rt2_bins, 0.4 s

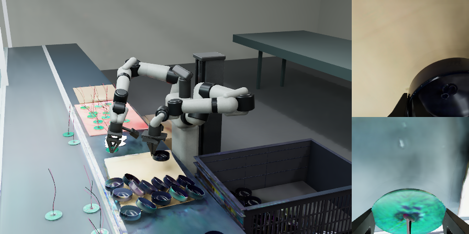R 411 57 46, 20 -6 -98, 25 97 -1, 55. L 268 236 75, 10 -1 -100, -87 48 -9, 4. Base. Camera 717 1760 822, -32 -88 -34, -94 34 0

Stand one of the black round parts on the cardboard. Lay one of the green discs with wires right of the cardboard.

0 128 122 110 128 127 125 123 116 111 108 128 149 124 255 128 128 128
